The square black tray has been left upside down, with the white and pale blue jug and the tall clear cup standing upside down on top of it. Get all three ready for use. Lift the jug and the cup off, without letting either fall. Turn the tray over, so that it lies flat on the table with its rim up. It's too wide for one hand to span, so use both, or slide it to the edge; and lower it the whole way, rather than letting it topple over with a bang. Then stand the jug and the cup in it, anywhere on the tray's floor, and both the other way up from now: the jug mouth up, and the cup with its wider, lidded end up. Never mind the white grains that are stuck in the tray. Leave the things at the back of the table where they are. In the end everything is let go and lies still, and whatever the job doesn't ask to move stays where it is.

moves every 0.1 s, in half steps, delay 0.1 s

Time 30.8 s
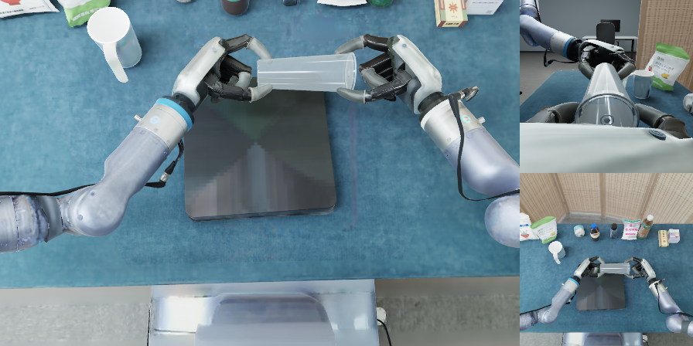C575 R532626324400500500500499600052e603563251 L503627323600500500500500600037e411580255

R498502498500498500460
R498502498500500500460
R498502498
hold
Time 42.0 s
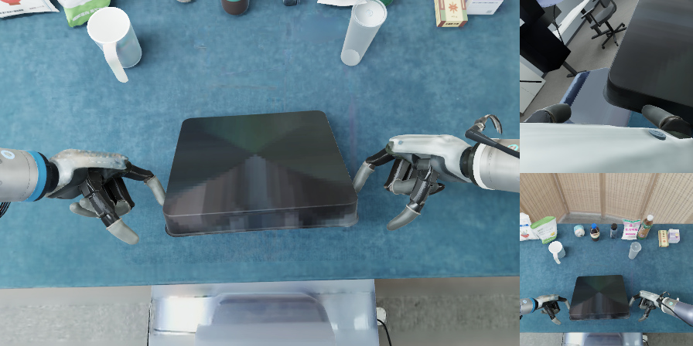C575 R541627273426528439463559572074e607529237 L462626269579528446519573566080e402519244

R492432473494502502500 L512430477494498496500
R492436473 L512436477
R492438475 L512438477498498496500
R492450479 L511448485496496496500
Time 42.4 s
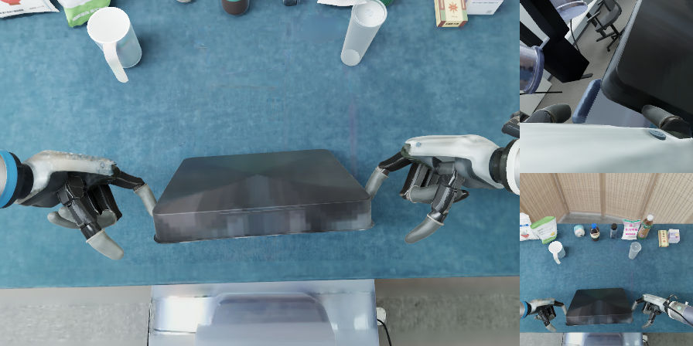C575 R541615268426527438463561570074e606520229 L462614263579526444520575563080e404510237

R491460487496502504500 L509456491496496496500
R492466497486502503500 L508466501488496495500
R492470507476502502500 L509470511478496496500
R491476517472500500500 L510476519473498494500
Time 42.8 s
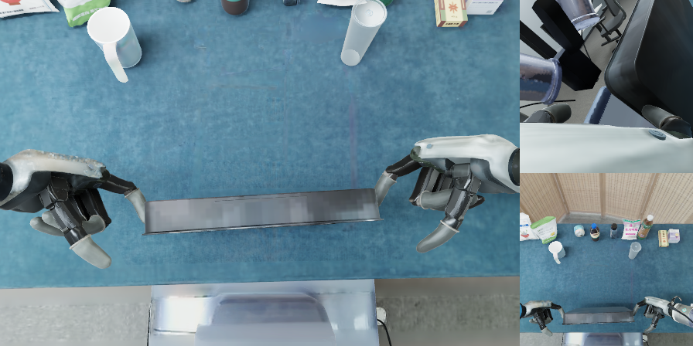C575 R541608266426522437463565566074e604517226 L462607261580521443520579558080e406507234

R491482515470500500500 L509482517469500494500
R490486523468500500500 L510488523465498495500
R490490529464500501500 L508492531463500495500
R489494535466498501500 L509494537467500494500
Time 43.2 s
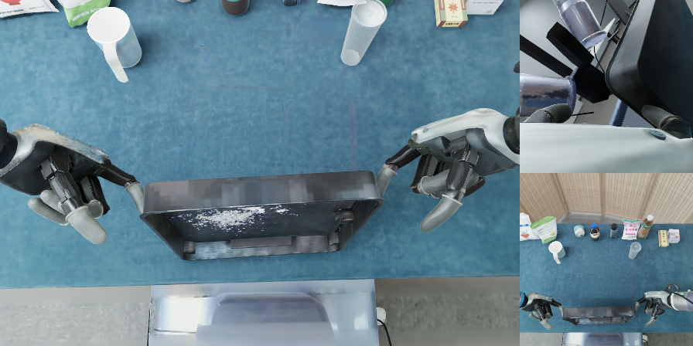C575 R541605270425509434465579551074e602522238 L462605266580507441521590539080e406514245

R489496535470498500500 L509496539469500494500
R489498539476500500500 L509498541475498494500
R489500541480500502500 L509502543480498496500
R489504545490500503500 L510502545490498495500
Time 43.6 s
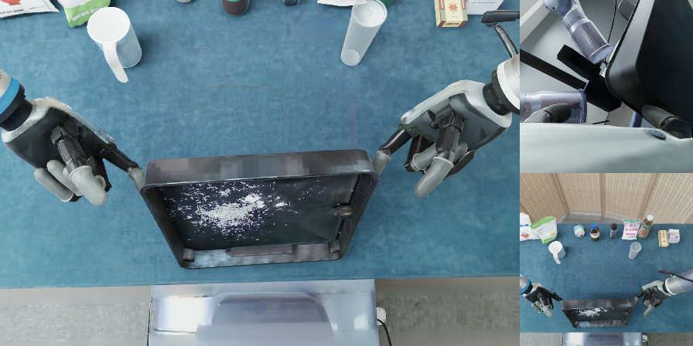C575 R540606277426497433466588534074e597532254 L461605274580495440522595521080e410527259

R489506545 L508504548
R490506551502502502500 L506506552504498496500
R490508553504502502500 L506508554506498498500
R490510555512502503500 L506508556514498497500
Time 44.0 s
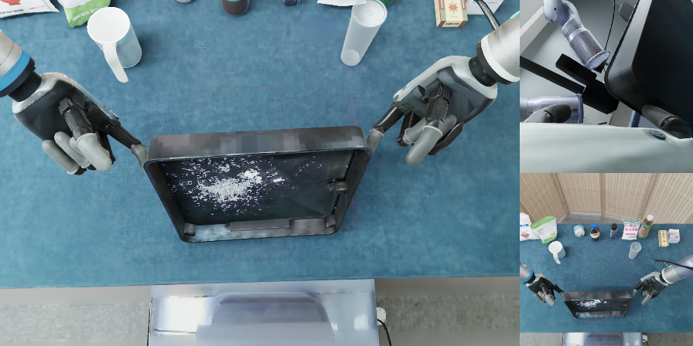C575 R539608287426496433466588533074e591538262 L461608283580494440522595520080e415535266

R490510555518500505500 L506510556522500498500
R491514561524502504500 L505514560530498500500
R491520563528502504500 L505518562536498499500
R491526561531502506500 L503522560538498497500
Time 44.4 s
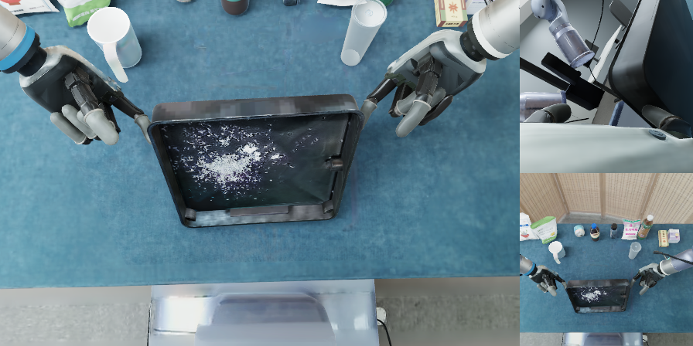C575 R539612298426505433465583544074e589542265 L460612294580505440521591535080e416536267

R491530561531502506500 L502526558538498499500
R490536557529502506500 L502534558538496499500
R490540555529502506500 L502538558538498499500
R490546551527502506500 L504544554534498497500
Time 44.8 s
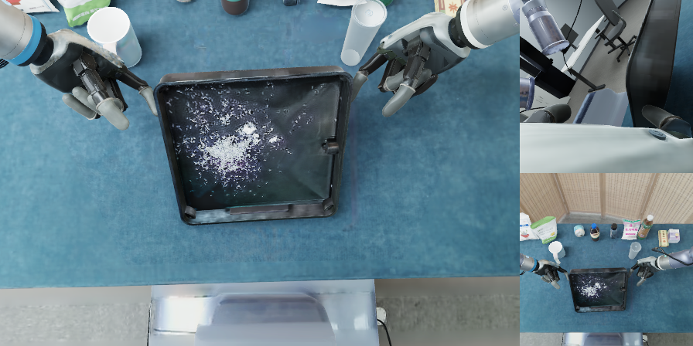C575 R538620309426517435464571560074e591545264 L459620304579521443520579557080e412535264

R490550549524502504500 L506548550532498498500
R491556539524502504500 L507556542530496498500
R490560531524500504500 L506560532530496498500
R492566523527500506500 L508566521532498498500
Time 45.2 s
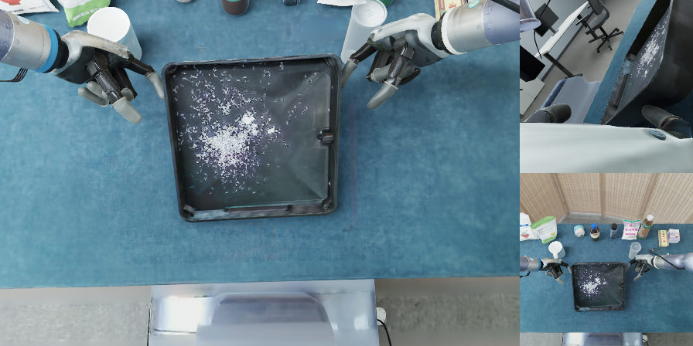C575 R537631318426528439463558572074e593552263 L459631313579535449520565574080e408539262

R491568517527502506500 L507570517534498499500
R493566509525504506500e518548479 L509568509530498498500
R492564505522502504500 L508566505528498498500
R492562501516502505500 L508564501524496498500
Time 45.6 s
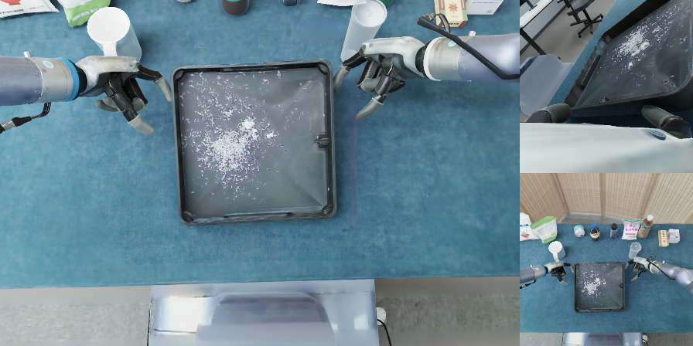C575 R537646321426538445462543582074e596563259 L459646316578547458519546587080e403549258

R494562498516502505500 L508562499522498498500
R494550498512502505500 L508550499516498497500
R496540498508502505500 L508540499512498495500
R494530498506502504500 L506532500510498497500
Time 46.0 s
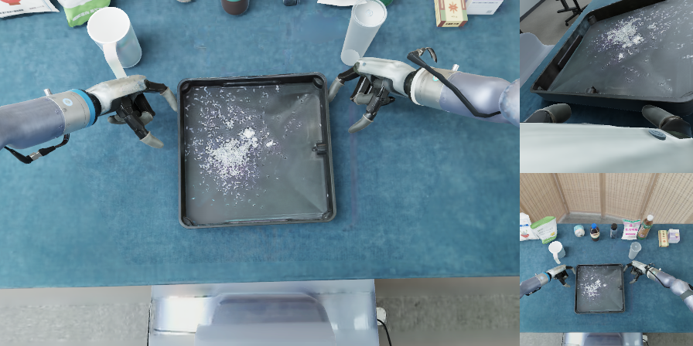C575 R537657321426543449461534586074e597573255 L459657315578552465519535592080e400561253

R494526496504502504500 L508528497506498498500
R494522496 L508524497504500498500
R494520496502502504500 L506520498504500498500
R494514496 L506514496
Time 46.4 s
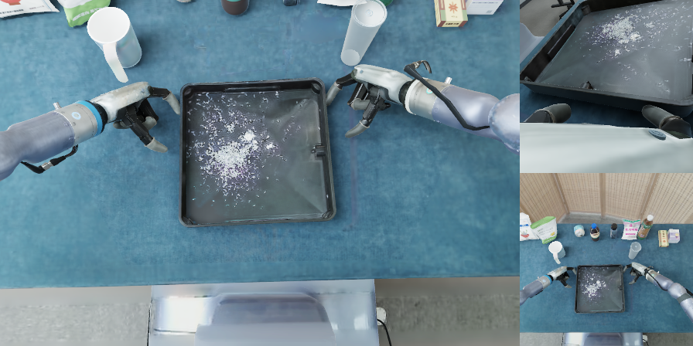C575 R537663321425546452462529588074e596581251 L459664316578555468519528594080e400571249

R494508496 L508510495
R496504494 L508506495
R495504492 L506504494
R495502492 L506502494
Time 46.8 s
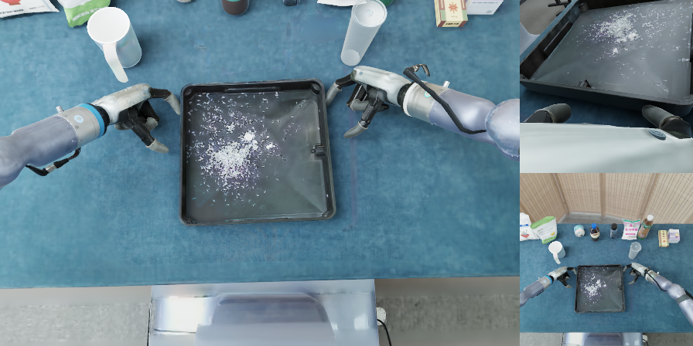C575 R537664322424546453462527588074e595583250 L459665316578555470518527595080e401574247

R495502492 L506502494
R495502492 L506502494
R495502492 L506502494
R495502492 L506502494
R495502492 L506502494
R495502492 L506502494
R495502492 L506502494
R495502492 L506502494
R495502492 L506502494
R495502492 L506502494
R499502492 L501502492
R506502494 L497502492
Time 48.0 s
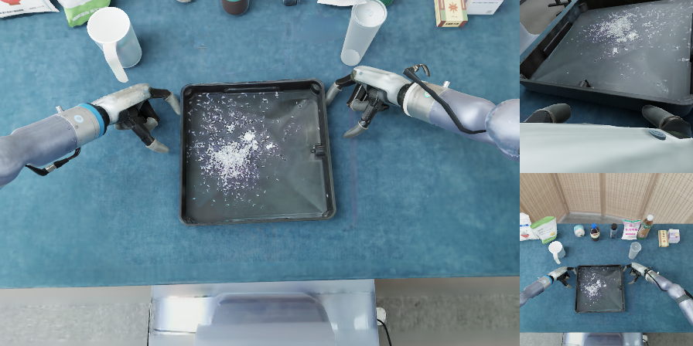C575 R537665322424546453462527588074e595583250 L459665316578555469518527595080e400574247

R514492495 L487494493
R524480496 L479484494
R527450508504498496516 L470458506502500504500
R529430518509498491516 L465442515507500510500
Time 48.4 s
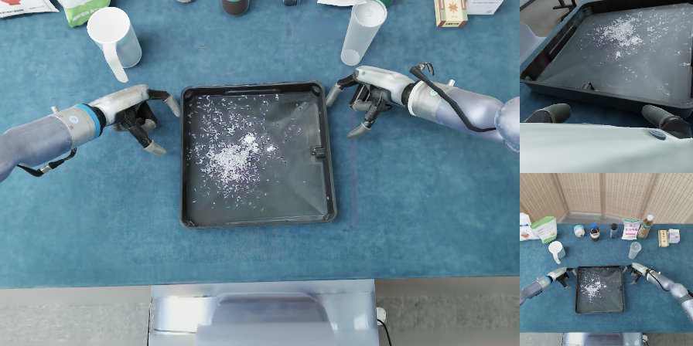C575 R538661321424544452460528587077e597581250 L458662315578553468520528594080e399572246

R527416540522490478510 L459430541516508521513
R526410554530486468500 L454426558520514531513
R521406571539482459500 L450424580529518540508
R524410576545480454500 L447432590534522546500
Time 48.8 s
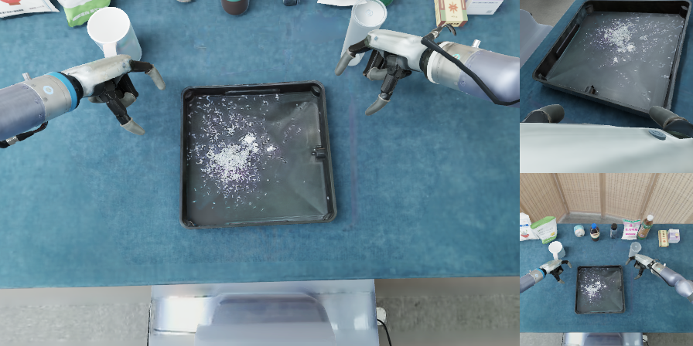C575 R541646327433558453458522588087e601566253 L453651321569565468523522595088e398558251

R522426579547478454500 L445446594534522548500
R522442579547478454500 L443458595534522548500
R518468577545478454500 L445476594534522548500
R516480579545480456500 L447488594534522548500
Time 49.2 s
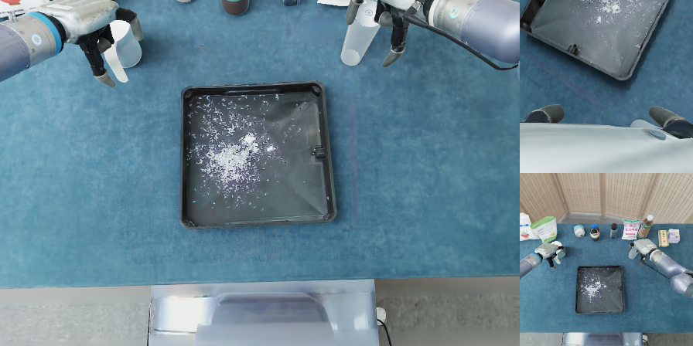C575 R544631343467590471447508585087e592544263 L442639341535591479536508593089e405545260

R516490573541482463500 L454500582529520542500
R515494567537484465500 L458500575527520538500
R514496549528490474500 L468502555520514527500
R509494533517494485500 L475502534513508517500
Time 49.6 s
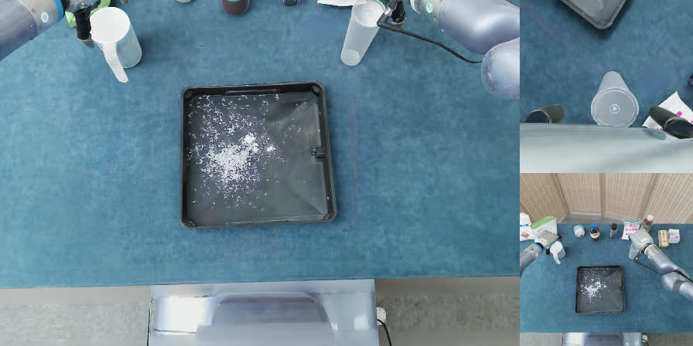C575 R546630356495600494437502578087e582543269 L434639357506600496548501587089e410551264

R510494519510498493500 L481502515507502510500
R509494511 L487498507
R509496507 L490498503
R510498505 L490498503
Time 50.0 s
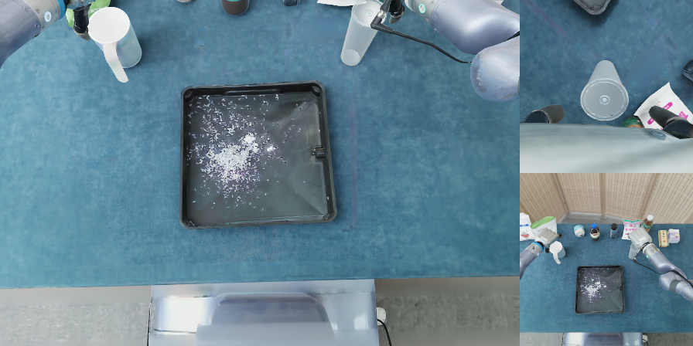C575 R546630358499600499435500576087e580544270 L433639360500600500551500586089e411554265

R510496505 L490496503
R510496505 L490496503
R508496505 L492498503
R506498504 L494500500
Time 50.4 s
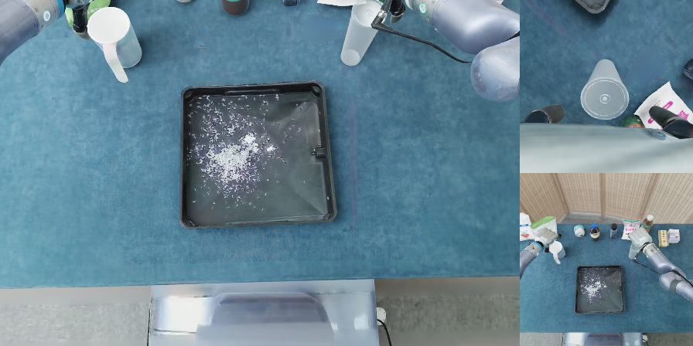C575 R546630359500600500436500576087e580544270 L432639360500600500550500586089e411554265

R504498502 L496500500
hold
hold
hold
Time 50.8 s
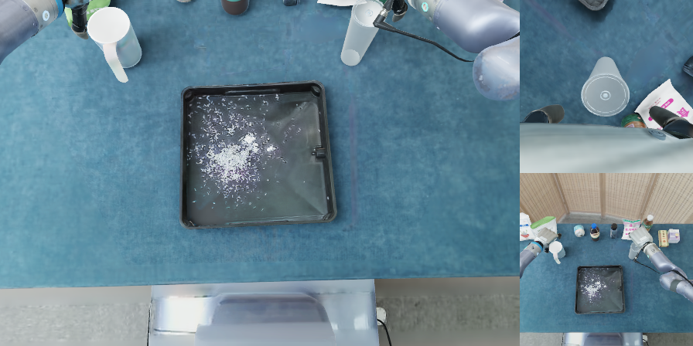C575 R547629359500600500436500577087e581544270 L432639360500600500550500586089e411554265

hold
R500510500 L498508500
R500518500 L498516502
R498534498 L500532502
R496542500 L502542502
R496546498 L502548498
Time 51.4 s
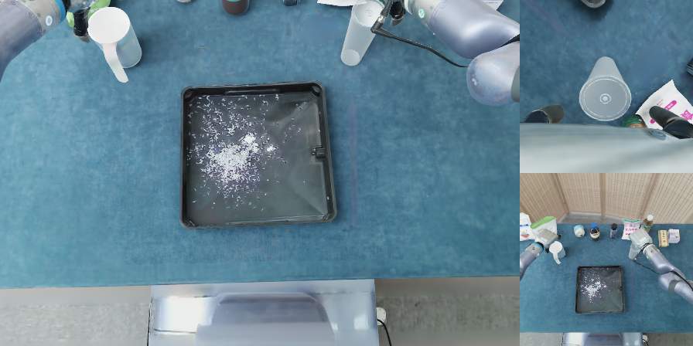C575 R547634359500600500436500577087e580548271 L431643361500600500550500587089e412558265

R496544498 L502546498
R498530498 L502532498
R498520498 L504520500
R498508500 L506506504
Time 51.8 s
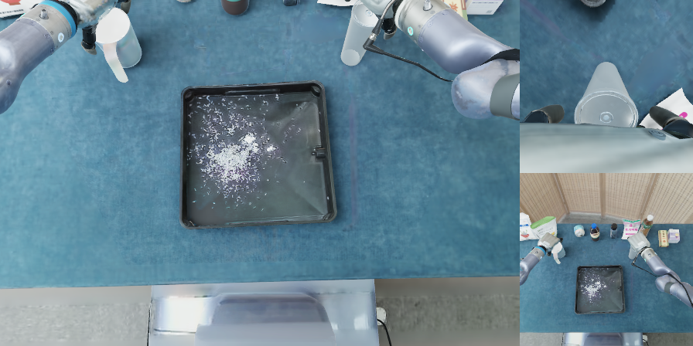C575 R547641359500600500436500577087e579554271 L431651360500600500550500587089e414564265

R498504500 L506502502
L504500502
L504500502
L504500502
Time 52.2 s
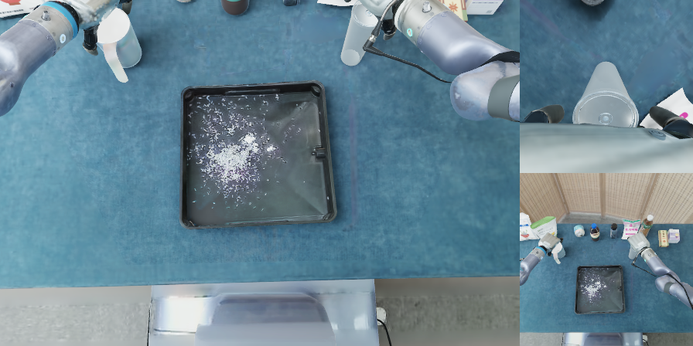C575 R547642359500600500436500577087e579555271 L431652360500600500550500587089e415565266

L506498502
hold
hold
hold
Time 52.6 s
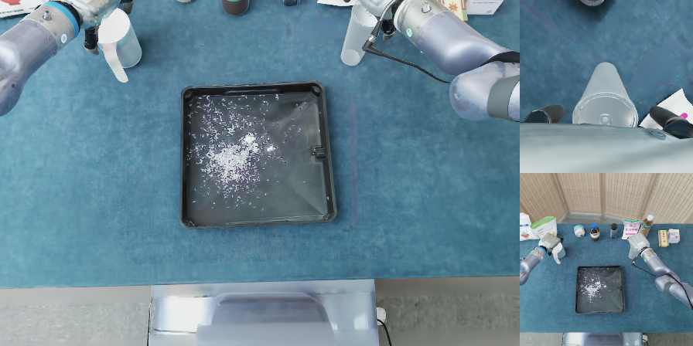C575 R547642359500600500436500577087e579556271 L431652360500600500550500586089e415565266

hold
R500500500500500500460 L500500500500500498460
R500500500500500500460 L500500500500500500460
R500500500500500500460 L496500500500500502460
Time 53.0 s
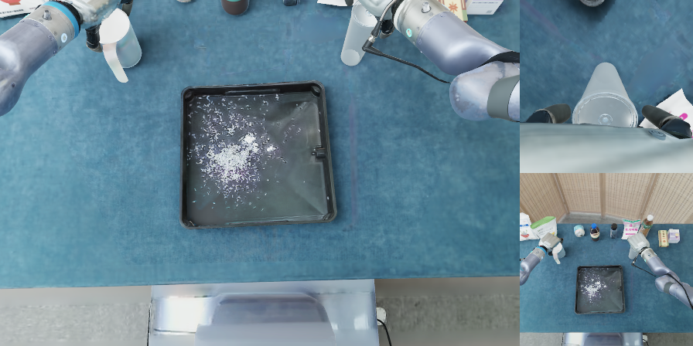C575 R547642359500600500436500577063e579556271 L432651360500600500550500587075e415565266

R500500500500500500460 L500500498500498498460
R500500500500500500460 L498500500500500500460
R500500500500500500460 L498500500500500498460
R500500500500500500460
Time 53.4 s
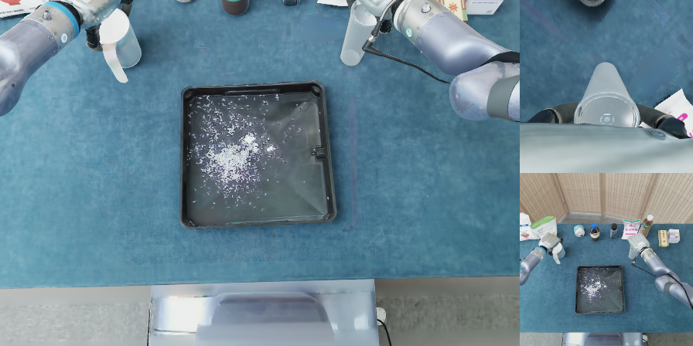C575 R547642359500600500436500577052e579556271 L432652360501600500550500587073e415565266

hold
hold
hold
hold
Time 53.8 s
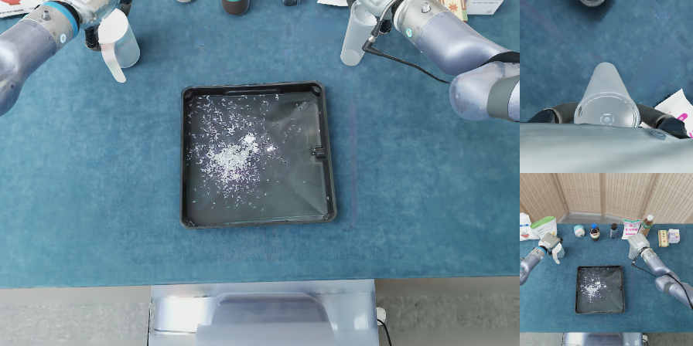C575 R547642359500600500436500577052e579556271 L431652360500600500550500586073e415565266

hold
hold
R500486500 L502490500
R500474500 L500480500
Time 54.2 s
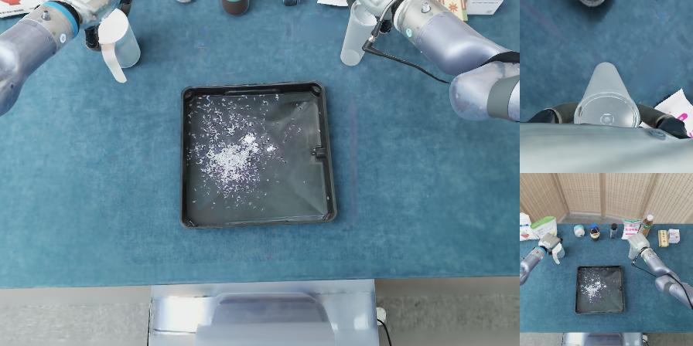C575 R547642359500600500436500577052e579555271 L431651360500600500550500586073e415564266

R491452493 L504458496
R483438483500498500490 L505446492500502500490
R463442459500494502490 L530444476498508494490
R451454438500492500490 L543452459500516498490
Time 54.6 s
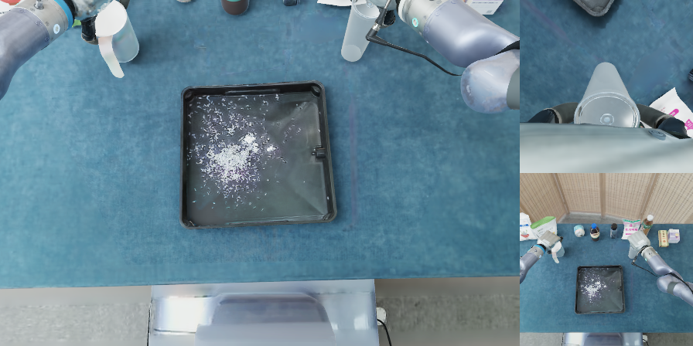C575 R546634357500600500435500576052e580547270 L433645359500600500552500585073e411559265

R429476409498490502490 L567470437500526498490
R422482400500488502490 L579484426500530498490
R420488394500488502490 L586492419500534500490
R422486398500488502490 L588492419500534498490
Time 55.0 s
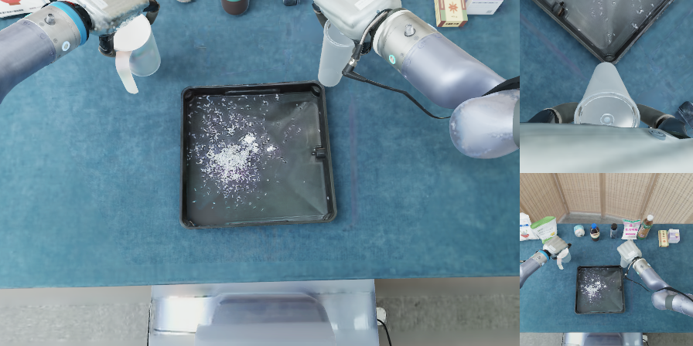C575 R530628337501600500428500570052e578537269 L449638346500600500569500573073e407549261

R431494413500490502490 L588490421500536500490
R442504426500492500490 L588492421500536500490
R464512453 L590492421500536500490
R480514473 L590494421502536500490
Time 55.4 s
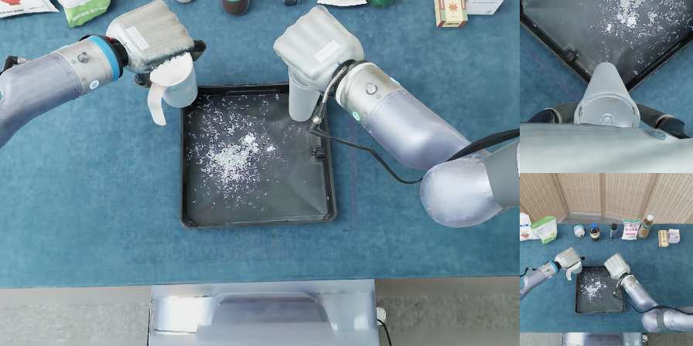C575 R518628321500600500424500565051e574536271 L467637329500600499585500553073e405546260

R495508492 L575500434502530500490
R498504494 L562508447500522498490
L538512467500514500490
L523514480500508500490
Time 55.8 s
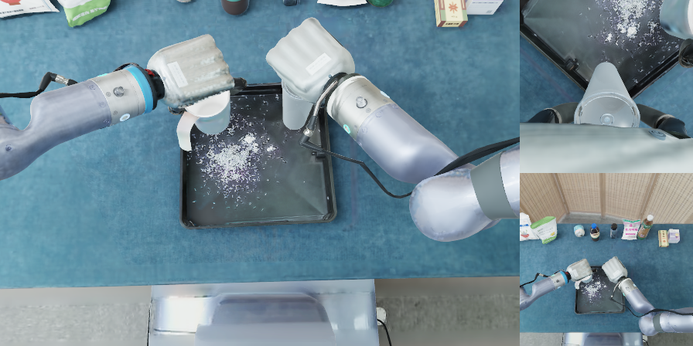C575 R516629319500600500424500565051e572538272 L481637317500600500593500536073e407546262

L508508493
L504502498
hold
hold
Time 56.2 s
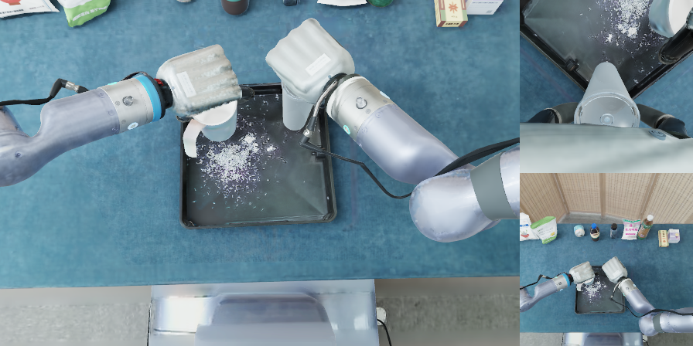C575 R516629318500600500424500565051e572538272 L482639315500600500594500534073e408548262

R500508502 L502508502
R500518502 L502516502
R500534500 L502534498
R502546500 L500546498
R502544500 L498546498
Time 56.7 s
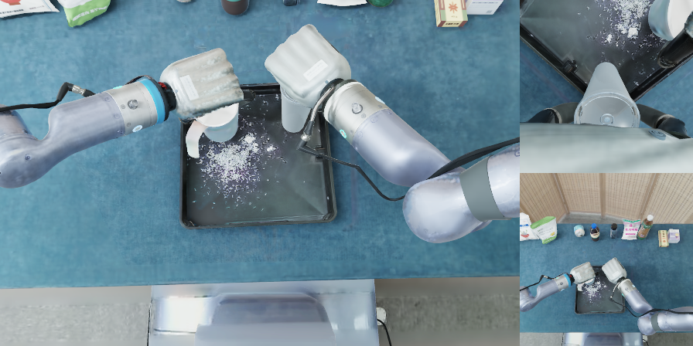C575 R516632319500600500424500565051e571541273 L483642316500600501594500534073e408550263

R502538500 L500538498
R500524502 L502524498
R502516500 L500516498
R502504502500500502536 L500506500500500498529
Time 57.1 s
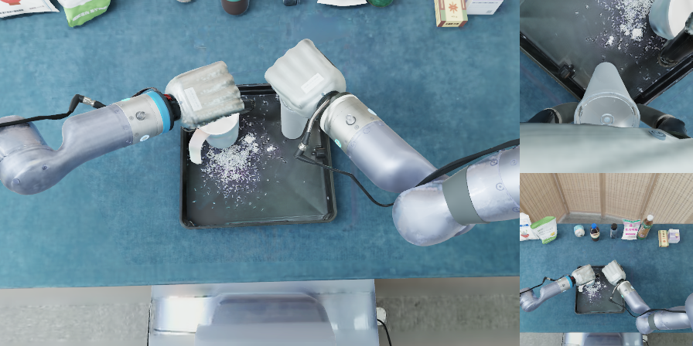C575 R516640318500600500424500565051e571548274 L483650315500600500594500534073e410557264

R502502502500500500536 L500500500500500500529
R502500502500500500526 L500500498500500500522
R500502500500500500506 L500500498498500500506
hold
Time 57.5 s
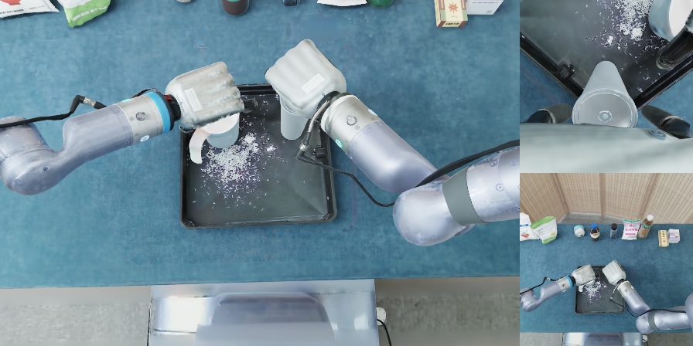C575 R516640318500600500424500564073e571549274 L483650315501600500594499534089e410557264

hold
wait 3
R500490500 L500490500
R500480500 L500480500
R502456500 L498458500
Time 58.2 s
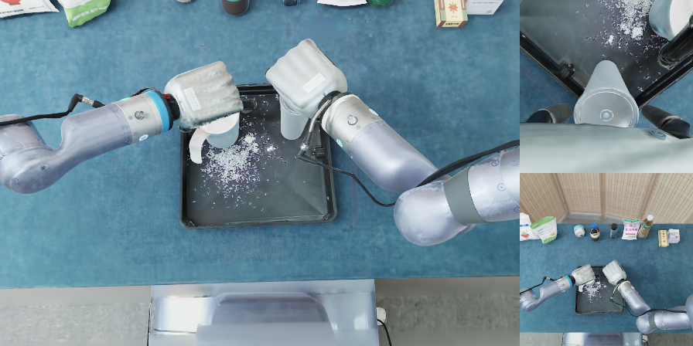C575 R516640319500600500424500565073e572548274 L482649315500600500594500534089e409555264

R502442500 L496440500
R524434502502500500519 L474434504
R544438499500500500519 L454438504
R580452500500500500511 L418452504
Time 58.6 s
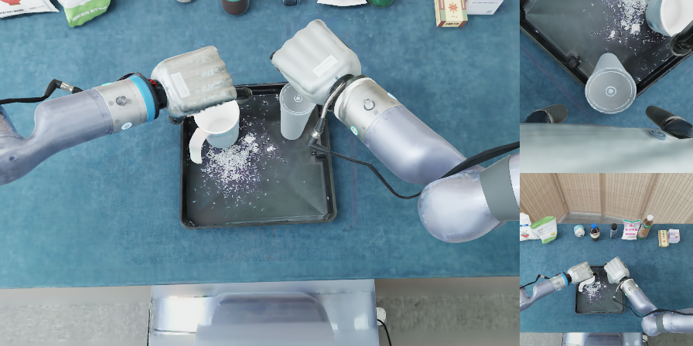C575 R519628319500600500424500565084e576537270 L479638315501600498594500534089e407546262

R602466500 L400462502
R608478498 L394474502
R594480497 L404478501
R568488499 L432486501
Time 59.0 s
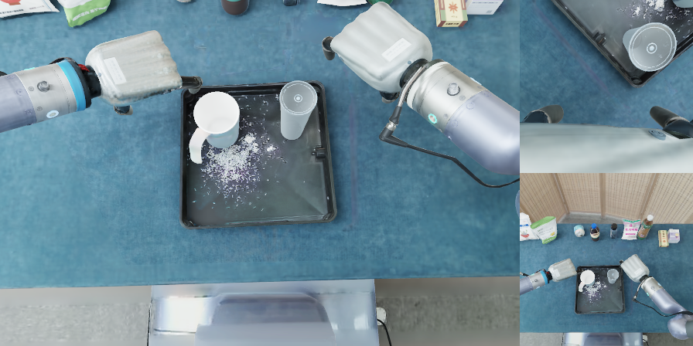C575 R538621319499600500424499565089e588528260 L460631315501600499594500534089e404535257

R546492500 L454490502
R520496498 L482494497
R508498501 L494498498
hold
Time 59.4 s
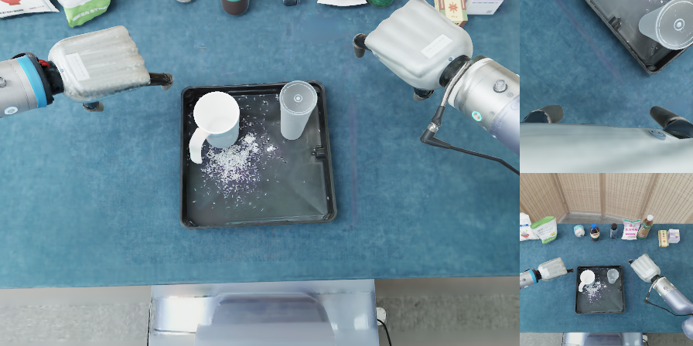C575 R546620319500600500424500565089e593526255 L452629316500600500594500534089e403532255

hold
hold
hold
hold
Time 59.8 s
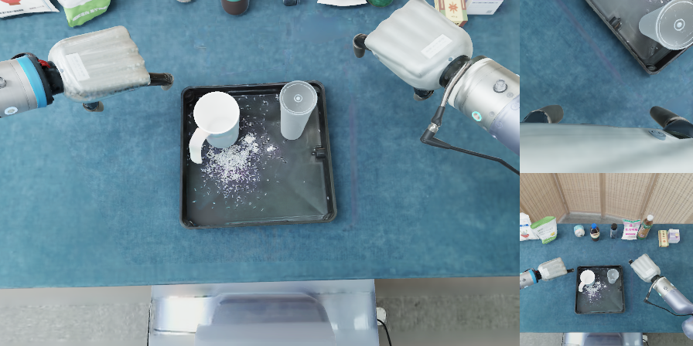C575 R546620319500600500424500564089e593526254 L452629316500600500594500534089e403532255

hold
hold
hold
hold
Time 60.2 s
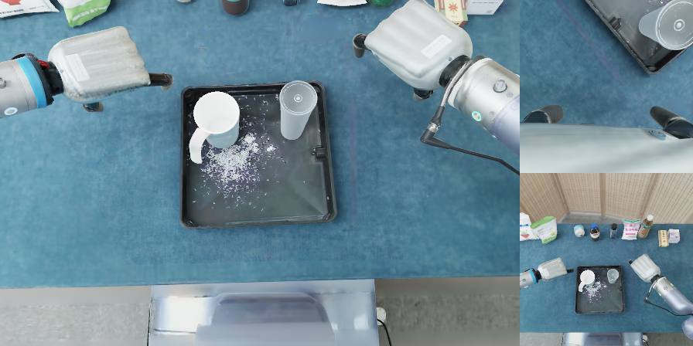C575 R546620319500600500424500564089e593526254 L452629315500600500594500534089e403532255

hold
hold
hold
hold
